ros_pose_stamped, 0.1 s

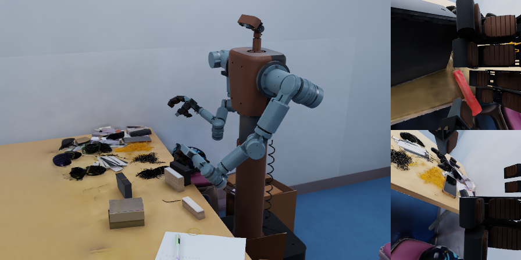R 281 -418 182, 79 2 -61, -2 100 0, 100, tips -76 -56 119, -104 -169 115, -80 -183 111, -14 -81 61, 5 -92 53. L 366 -15 5, 53 -4 -85, 25 -95 20, 13, tips -71 83 100, -71 111 106, -43 106 96, -12 83 62, 8 91 52. Camera 937 1743 893, -32 -88 -34, -94 34 0
right_pose: {position: {x: 0.2808, y: -0.4175, z: 0.1818}, orientation: {x: -0.006, y: 0.897, z: 0.005, w: 0.442}}
right_gripper: {position: 0.1000}
right_thumb: {thumb_x: -0.0758, thumb_y: -0.0564, thumb_z: 0.1188}
right_index: {index_x: -0.1036, index_y: -0.1693, index_z: 0.1150}
right_middle: {middle_x: -0.0801, middle_y: -0.1828, middle_z: 0.1110}
right_ring: {ring_x: -0.0141, ring_y: -0.0815, ring_z: 0.0614}
right_little: {little_x: 0.0055, little_y: -0.0918, little_z: 0.0527}
left_pose: {position: {x: 0.3656, y: -0.0151, z: 0.0049}, orientation: {x: 0.949, y: 0.149, z: 0.271, w: 0.061}}
left_gripper: {position: 0.0125}
left_thumb: {thumb_x: -0.0706, thumb_y: 0.0826, thumb_z: 0.0996}
left_index: {index_x: -0.0707, index_y: 0.1114, index_z: 0.1064}
left_middle: {middle_x: -0.0426, middle_y: 0.1060, middle_z: 0.0961}
left_ring: {ring_x: -0.0121, ring_y: 0.0827, ring_z: 0.0617}
left_little: {little_x: 0.0083, little_y: 0.0913, little_z: 0.0518}

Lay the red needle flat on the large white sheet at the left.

right_gripper: {position: 0.1001}
right_thumb: {thumb_x: -0.0758, thumb_y: -0.0568, thumb_z: 0.1187}
right_middle: {middle_x: -0.0797, middle_y: -0.1821, middle_z: 0.1113}
right_ring: {ring_x: -0.0141, ring_y: -0.0816, ring_z: 0.0616}
left_pose: {position: {x: 0.3651, y: -0.0152, z: 0.0068}, orientation: {x: 0.949, y: 0.149, z: 0.273, w: 0.060}}
left_gripper: {position: 0.0097}
left_thumb: {thumb_x: -0.0707, thumb_y: 0.0827, thumb_z: 0.0997}
left_index: {index_x: -0.0708, index_y: 0.1116, index_z: 0.1065}
left_middle: {middle_x: -0.0425, middle_y: 0.1057, middle_z: 0.0958}
left_ring: {ring_x: -0.0121, ring_y: 0.0824, ring_z: 0.0611}
